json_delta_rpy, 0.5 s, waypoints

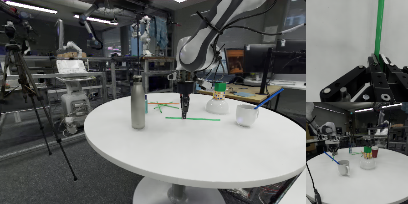R 555 145 65, -2 -1 -100, -78 63 1, 7. Camera 85 620 312, 81 -52 -26, -54 -84 1

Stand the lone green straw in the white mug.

{"arm": {"position": {"x": -14.6, "y": -62.1, "z": 170.6}, "rotation": {"roll": 10.9, "pitch": 7.7, "yaw": -2.9}}}
